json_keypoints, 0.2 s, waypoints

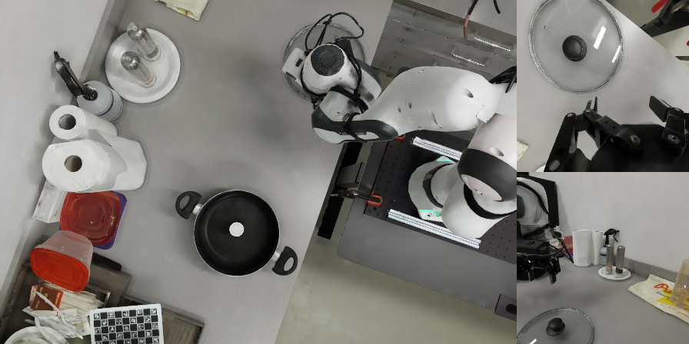R 414 -126 140, -2 -1 -100, -55 83 0, 83. Camera 461 186 1487, 1 -4 -100, -94 -34 0
{"arm": {"points": [416.3, -124.6, 260.1, 442.8, -168.6, 140.0, 385.9, -83.0, 140.1]}}

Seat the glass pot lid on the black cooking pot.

{"arm": {"points": [411.4, -170.8, 254.1, 439.1, -214.4, 134.2, 383.0, -128.2, 134.0]}}
